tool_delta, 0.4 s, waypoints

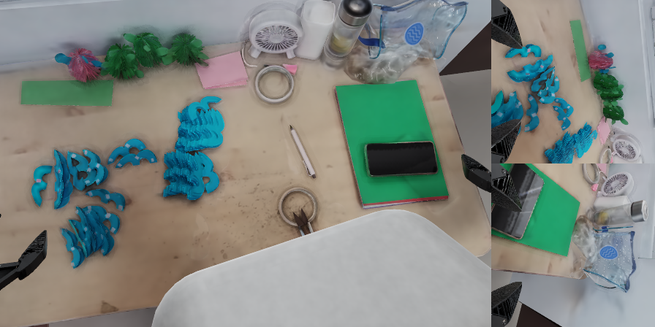R 475 789 246, -33 60 72, 91 0 41, 92. L -421 780 91, 26 59 77, 95 1 -33, 92. Camera 920, 0 97 25, 100 0 0

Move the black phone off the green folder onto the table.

R498486510516493481500
